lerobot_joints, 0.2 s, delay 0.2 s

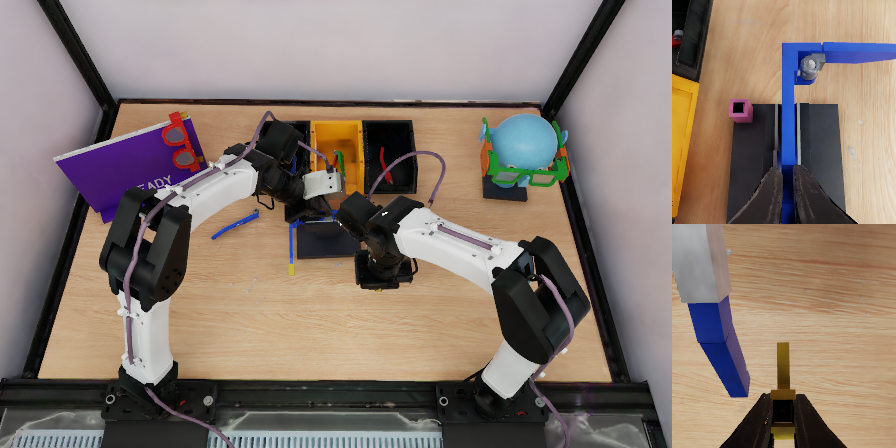R joints 44 96 66 -60 0 41, 210 -99 80, 1 1 -100, 5 -100 -1, 11. L joints -27 114 85 -36 34 50, 358 4 109, 3 -65 -76, -100 -6 1, 7. Camera -164 -6 964, 50 -1 -87, 0 -100 1
{"right_j1.pos": 44.4, "right_j2.pos": 96.5, "right_j3.pos": 66.3, "right_j4.pos": -59.5, "right_j5.pos": -0.4, "right_j6.pos": 41.0, "right_grip.pos": 12, "left_j1.pos": -27.4, "left_j2.pos": 114.2, "left_j3.pos": 84.6, "left_j4.pos": -36.4, "left_j5.pos": 34.1, "left_j6.pos": 50.3, "left_grip.pos": 7}

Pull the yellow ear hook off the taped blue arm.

{"right_j1.pos": 41.8, "right_j2.pos": 71.1, "right_j3.pos": 30.3, "right_j4.pos": -23.8, "right_j5.pos": 19.4, "right_j6.pos": 33.7, "right_grip.pos": 0, "left_j1.pos": -27.4, "left_j2.pos": 114.6, "left_j3.pos": 85.4, "left_j4.pos": -37.3, "left_j5.pos": 33.7, "left_j6.pos": 50.6, "left_grip.pos": 23}
